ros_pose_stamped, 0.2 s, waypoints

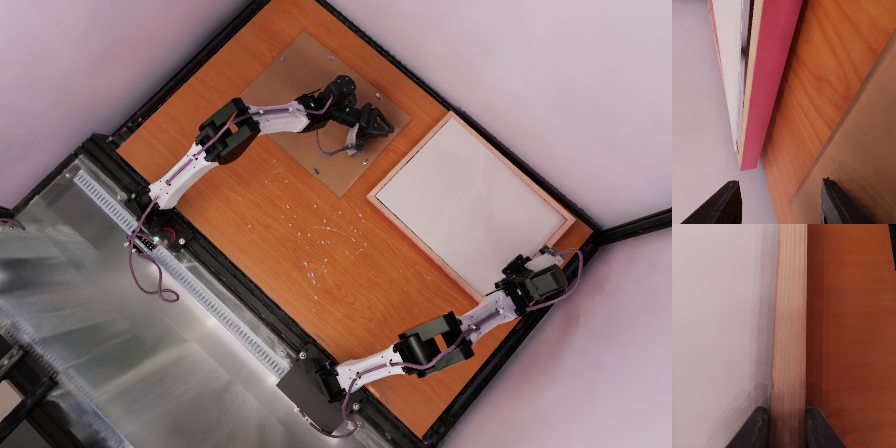R 559 -494 30, 65 -3 -76, -4 -100 1, 15. L 581 17 32, 43 -83 -35, -19 30 -94, 33. Camera 110 -227 1357, 14 13 -98, 67 -74 0
right_pose: {position: {x: 0.5591, y: -0.4938, z: 0.0298}, orientation: {x: 0.938, y: -0.015, z: 0.347, w: 0.011}}
right_gripper: {position: 0.0148}
left_pose: {position: {x: 0.5812, y: 0.0165, z: 0.0318}, orientation: {x: -0.204, y: 0.796, z: -0.556, w: 0.126}}
left_gripper: {position: 0.0332}

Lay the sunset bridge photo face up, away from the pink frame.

right_pose: {position: {x: 0.5543, y: -0.4892, z: 0.0262}, orientation: {x: 0.943, y: -0.002, z: 0.333, w: 0.006}}
right_gripper: {position: 0.0000}
left_pose: {position: {x: 0.5810, y: 0.0081, z: 0.0506}, orientation: {x: -0.133, y: 0.778, z: -0.598, w: 0.140}}
left_gripper: {position: 0.0337}
